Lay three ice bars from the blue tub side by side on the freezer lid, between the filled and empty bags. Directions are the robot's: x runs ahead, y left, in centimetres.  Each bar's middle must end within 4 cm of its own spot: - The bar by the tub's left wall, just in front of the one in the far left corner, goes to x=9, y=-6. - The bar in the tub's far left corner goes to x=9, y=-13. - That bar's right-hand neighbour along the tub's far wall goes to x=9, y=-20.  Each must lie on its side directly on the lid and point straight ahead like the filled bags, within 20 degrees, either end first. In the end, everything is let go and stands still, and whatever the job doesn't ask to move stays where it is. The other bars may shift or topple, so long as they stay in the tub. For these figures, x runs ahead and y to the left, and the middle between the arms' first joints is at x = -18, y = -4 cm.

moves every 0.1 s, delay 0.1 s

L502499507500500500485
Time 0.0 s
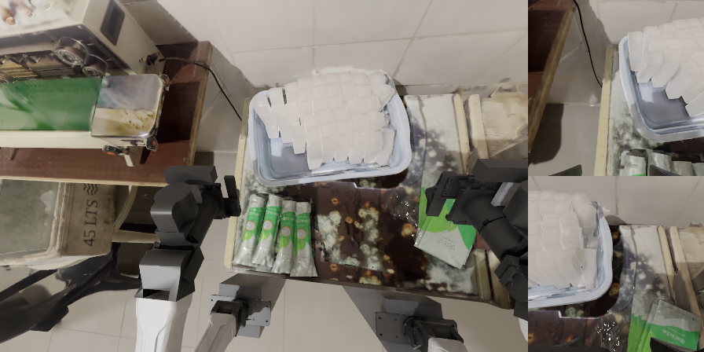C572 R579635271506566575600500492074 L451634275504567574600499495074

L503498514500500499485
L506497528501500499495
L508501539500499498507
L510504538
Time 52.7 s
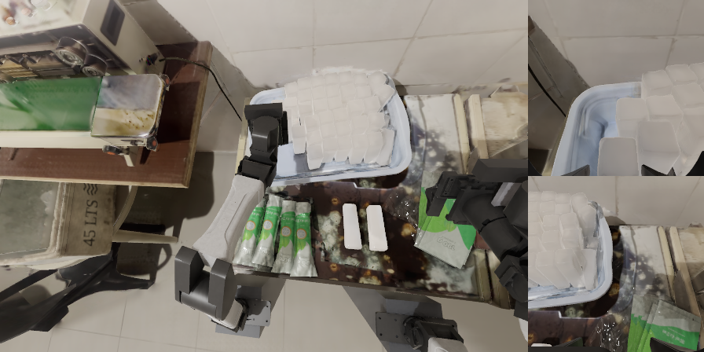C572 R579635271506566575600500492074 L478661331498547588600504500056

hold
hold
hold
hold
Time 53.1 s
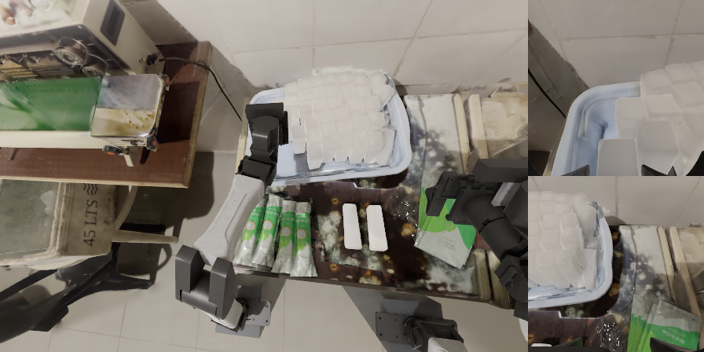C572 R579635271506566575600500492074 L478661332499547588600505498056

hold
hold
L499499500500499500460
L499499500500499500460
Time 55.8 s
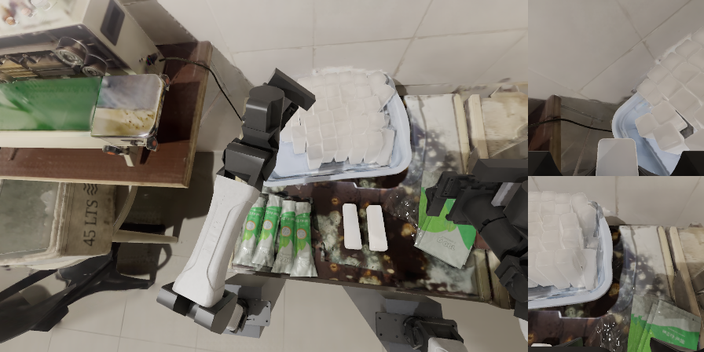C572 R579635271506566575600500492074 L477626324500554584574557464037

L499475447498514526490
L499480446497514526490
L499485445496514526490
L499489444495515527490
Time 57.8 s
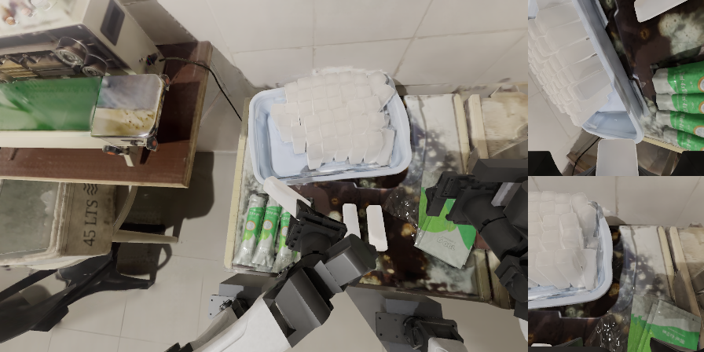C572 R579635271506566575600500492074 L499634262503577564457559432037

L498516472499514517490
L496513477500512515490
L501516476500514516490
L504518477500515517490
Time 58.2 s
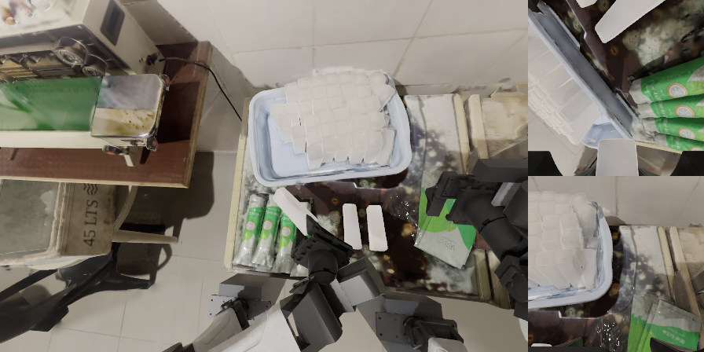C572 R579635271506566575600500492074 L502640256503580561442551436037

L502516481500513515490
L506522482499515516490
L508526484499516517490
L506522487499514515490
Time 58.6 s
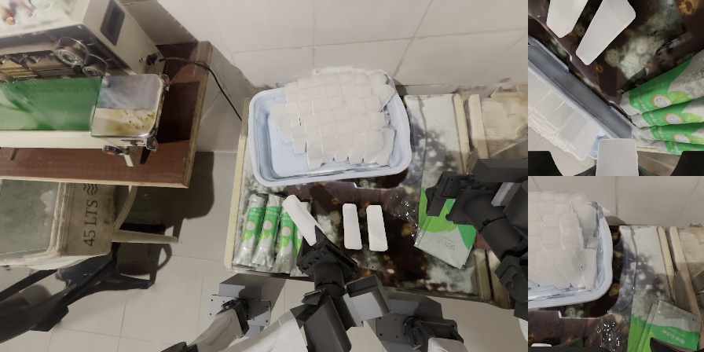C572 R579635271506566575600500492074 L506646251502581558430542443037

L513525487499516515490
L518526488498518513490
L515521491499515510490
L518525490497518511490
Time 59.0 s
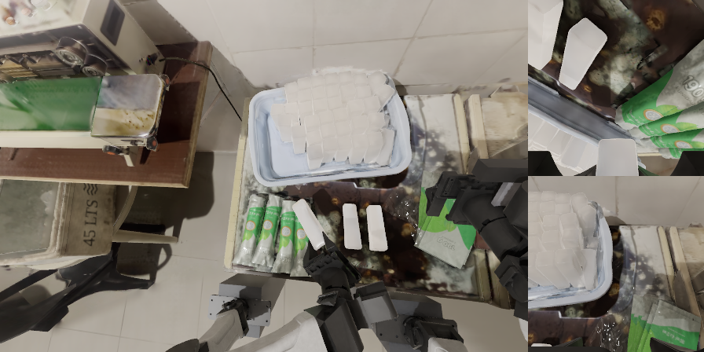C572 R579635271506566575600500492074 L511655247498584554416528454037

L521527491497520512490
L517521493498516510490
L516526493497519511490
L514528494497521511490
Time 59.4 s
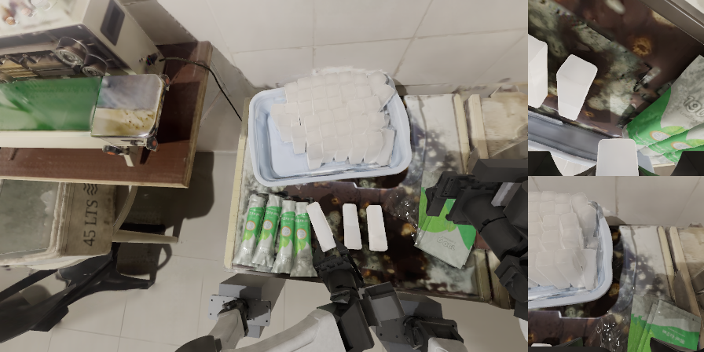C572 R579635271506566575600500492074 L517662246498586550408518466037

L510532496498524512490
L506533496498524513490
L503525497499520510490
L503518500500517508490
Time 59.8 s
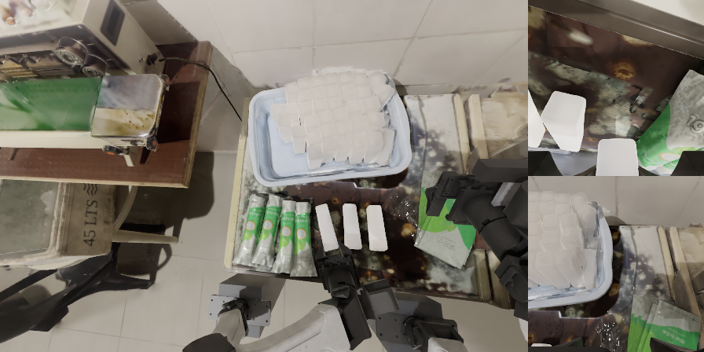C572 R579635271506566575600500492074 L519672245497588547401505485037

L503514501501515506490
L501514502501514506490
L498513502501511505490
L497511503501507504490
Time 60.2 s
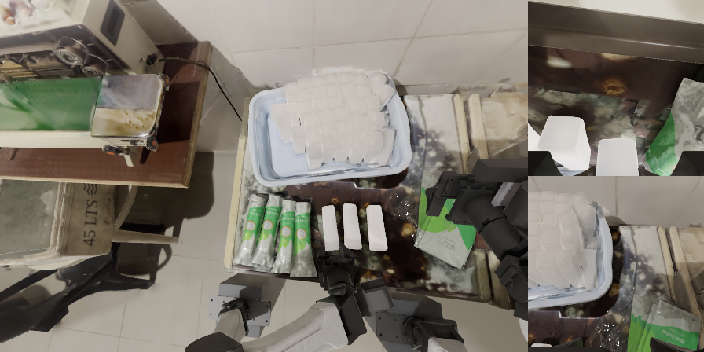C572 R579635271506566575600500492074 L521676245499589546400500498037

L497510503502505502490
L497510503502503501490
L495509503
L495507503
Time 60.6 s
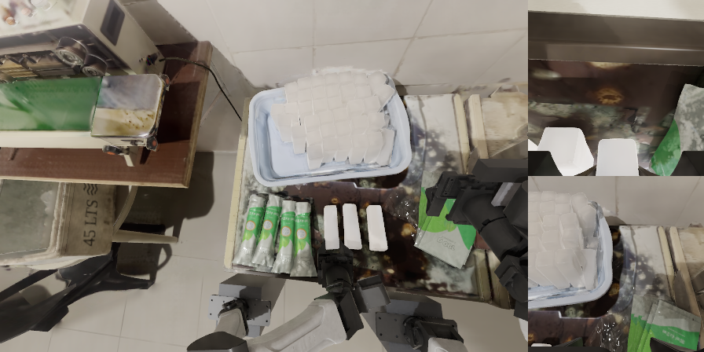C572 R579635271506566575600500492074 L522679245500589546400499501037

L495507502
L494506501
L492506500
L491505499
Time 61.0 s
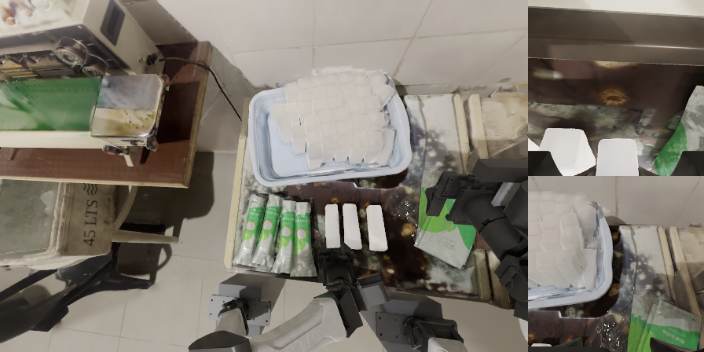C572 R579635271506566575600500492074 L523679246501588547400501501037

L491505499501501503490
L491505499501501503490
L491505499500501503490
L491504499500500503490
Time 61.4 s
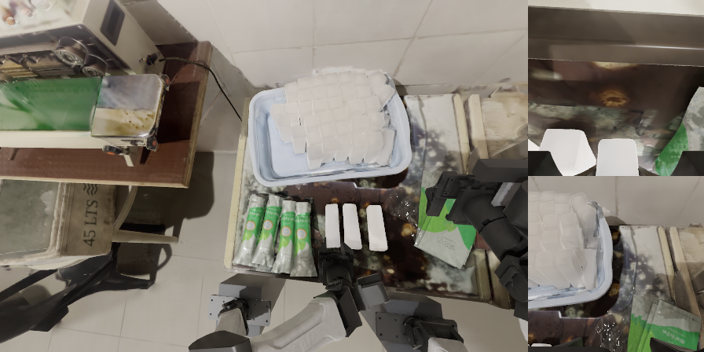C572 R579635271506566575600500492074 L523680246501588547400500502037

L492502499
L493501499
L494501499
L495501499
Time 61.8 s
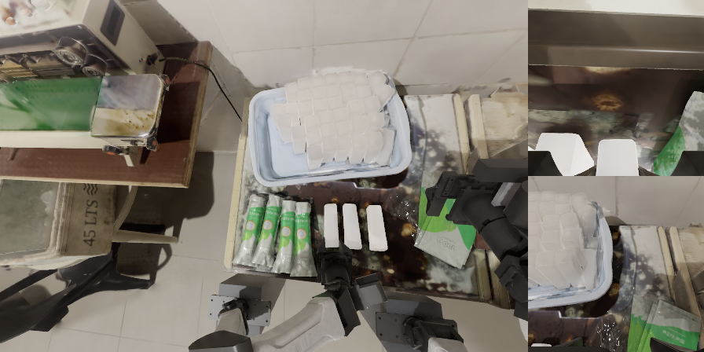C572 R579635271506566575600500492074 L522680246500588548400499502037

L496500499
L496500498
L497500498
L497500498
L497500498
L497500498
L497500499
hold
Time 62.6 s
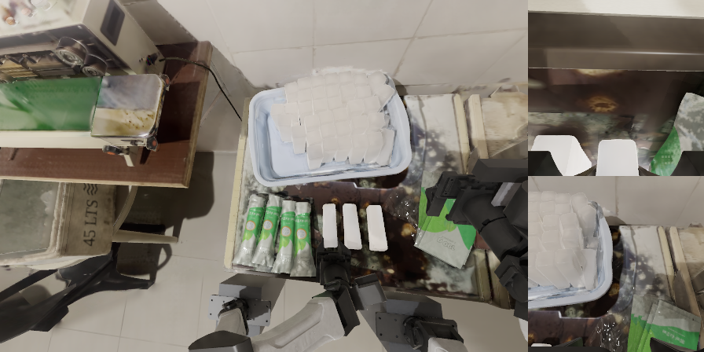C572 R579635271506566575600500492074 L521680246499588548400498502037

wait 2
L502499500
L502499500
L502499500
L502499500
L502499500
L502499500
L502499500500500499518
L502499500500501499518
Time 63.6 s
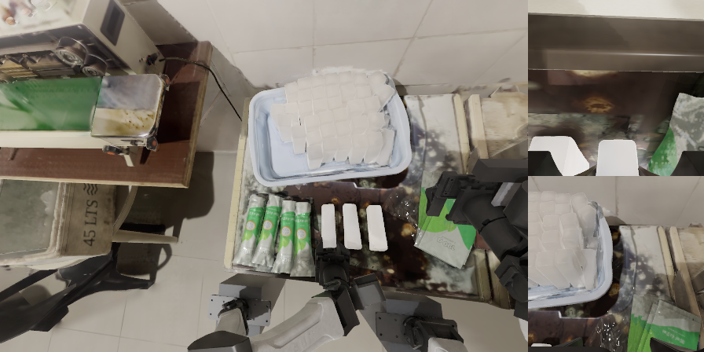C572 R579635271506566575600500492074 L520680246498588547400497502037

L502499500500501499518
L503499501
L503499501
L503499501
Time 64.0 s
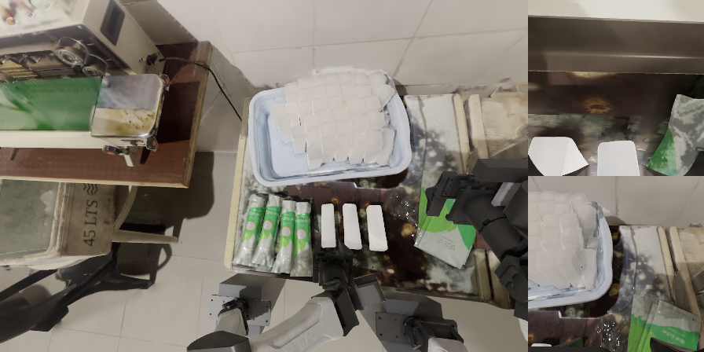C572 R579635271506566575600500492074 L520681245499589546400497502054

L503499501
L503499501
L503493500
L503487499
L502471494
L502457489
L503446481
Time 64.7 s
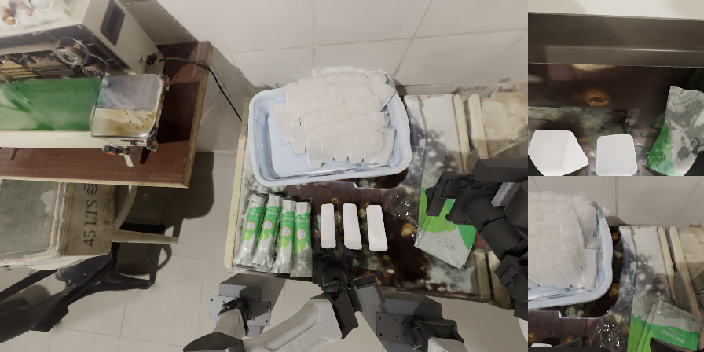C572 R579635271506566575600500492074 L519677245499589547400498502054

L502442474
L497451468
L491460468500498505500
L488473476501497506500
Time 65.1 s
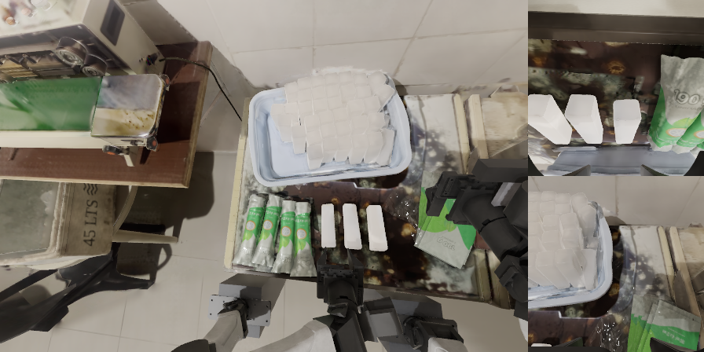C572 R579635271506566575600500492074 L523660238504588547400503504054

L489480483501497505500
L490486491502497504500
L494488496503497502500
L498489498503498500500
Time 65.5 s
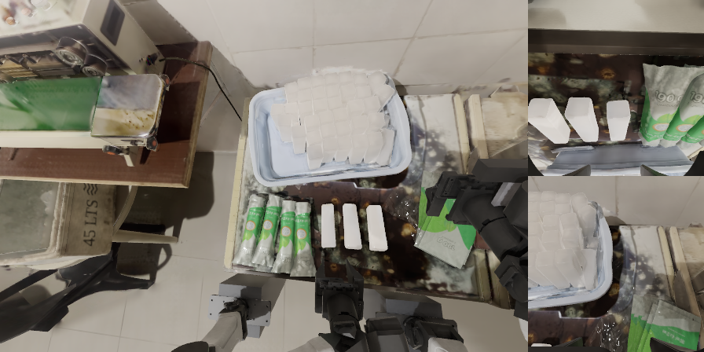C572 R579635271506566575600500492074 L520657233499589545400497502054

L501489499503499499500
L502489499503500499500
L503489499503500499500
L503491499503500499500
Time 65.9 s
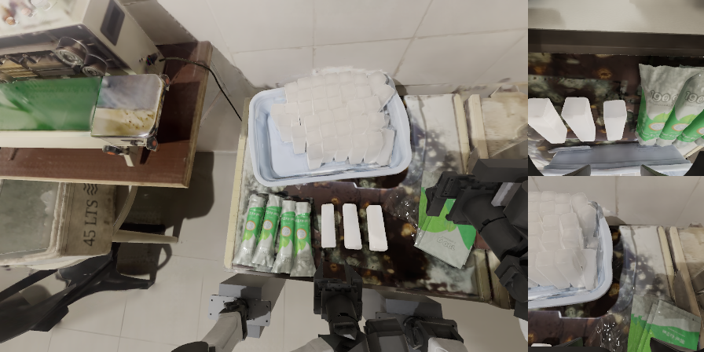C572 R579635271506566575600500492074 L520656233499589546400497502054

L502494500
L500498501
hold
hold
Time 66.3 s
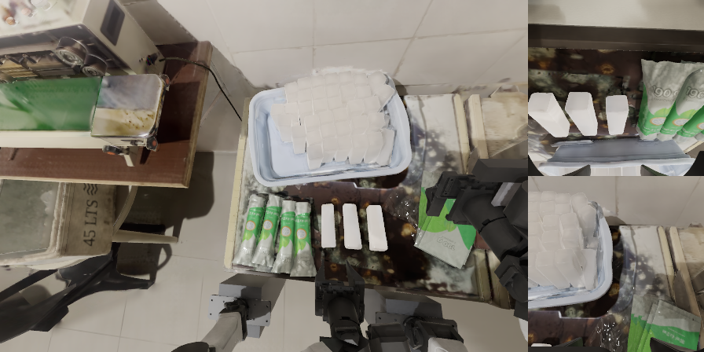C572 R579635271506566575600500492074 L520654233499588548400498502054

hold
hold
hold
hold
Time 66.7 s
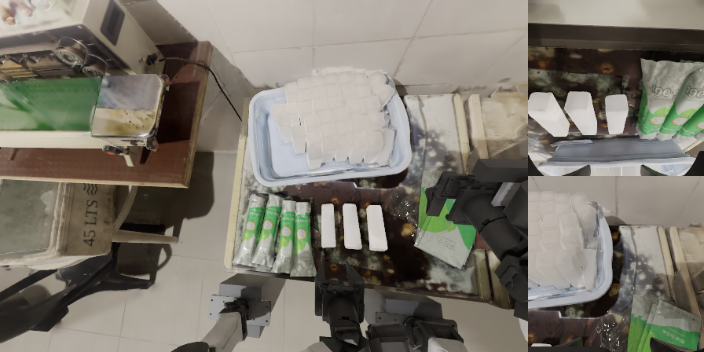C572 R579635271506566575600500492074 L520654233499588548400498502054

hold
hold
hold
hold
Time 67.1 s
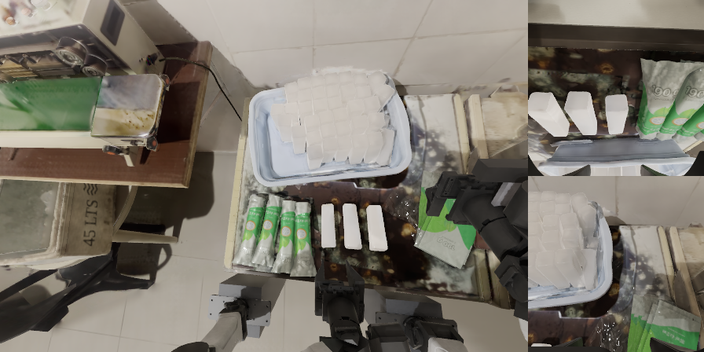C572 R579635271506566575600500492074 L520654233499588548400498502054

hold
hold
hold
hold
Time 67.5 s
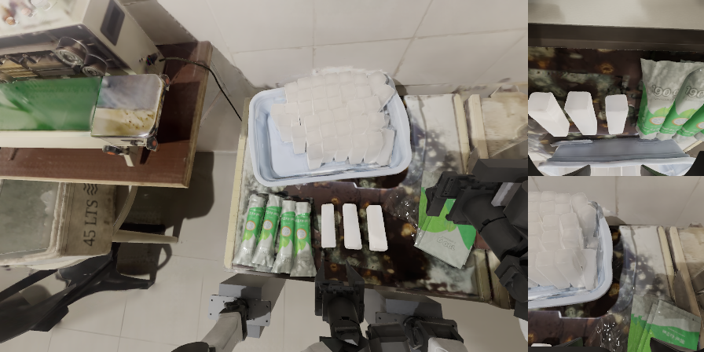C572 R579635271506566575600500492074 L520654233499588548400498502054

done
